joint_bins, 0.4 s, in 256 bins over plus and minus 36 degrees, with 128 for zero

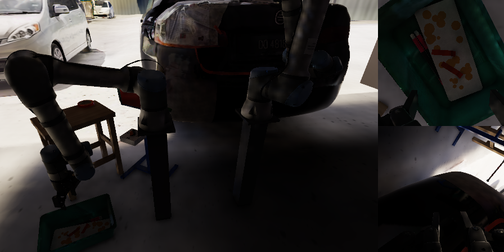R joints -154 -96 -144 -56 139 110, 174 -450 665, 55 59 -59, -11 75 65, 27. L joints 21 -164 -117 11 90 216, -36 701 241, 0 0 -100, -96 27 0, 84. Camera -888 276 1096, 85 -18 -49, -20 -98 0

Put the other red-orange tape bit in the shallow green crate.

128 128 128 128 128 128 76 128 129 128 128 128 128 245
